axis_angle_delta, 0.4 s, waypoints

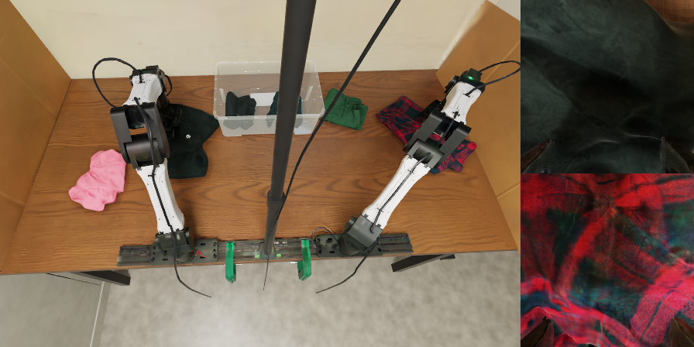R 407 -623 75, 17 -20 -97, -79 -61 -1, 65. L 415 316 80, 1 -1 -100, 98 -20 1, 61. Camera -190 38 893, 46 -3 -89, -4 -100 1

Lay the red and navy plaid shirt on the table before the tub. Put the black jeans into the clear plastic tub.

right position: -0.2 0.1 -4.6; rotation: 0.79 0.61 0.01 1.5; gripper: 6.6
left position: -0.8 0.0 -4.7; rotation: -0.12 0.99 0.00 1.9; gripper: 6.1
